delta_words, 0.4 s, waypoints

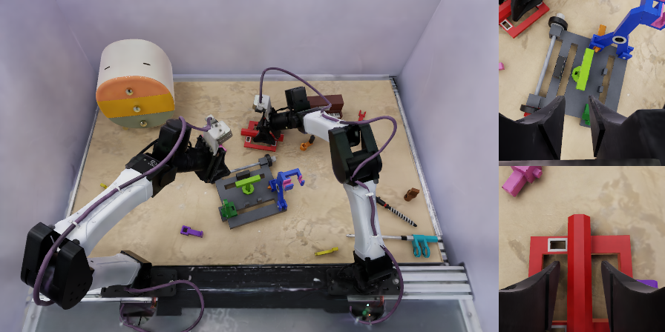R 32 944 658, -85 50 16, 19 0 98, 46. L -66 784 433, 73 55 40, 57 -16 -81, 27. Camera 966, 0 87 49, 100 0 0

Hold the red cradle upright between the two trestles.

R right 0 tipaway 0 close 46 L right 0 tipaway 0 open 1
